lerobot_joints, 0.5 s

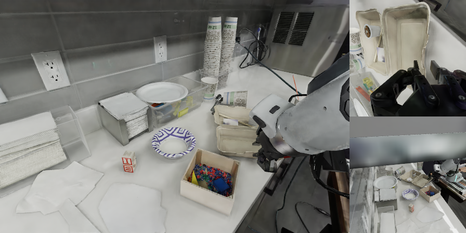R joints 5 -11 22 -158 -52 133 43, 380 56 75, 25 -55 -80, -31 73 -61, 30. Camera 388 501 432, 45 -71 -54, -84 -54 0
{"j1.pos": 4.9, "j2.pos": -10.9, "j3.pos": 21.5, "j4.pos": -157.5, "j5.pos": -51.6, "j6.pos": 133.5, "j7.pos": 43.1, "grip.pos": 35}

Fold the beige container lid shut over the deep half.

{"j1.pos": 0.8, "j2.pos": -1.5, "j3.pos": 20.4, "j4.pos": -155.6, "j5.pos": -62.6, "j6.pos": 136.5, "j7.pos": 51.4, "grip.pos": 35}
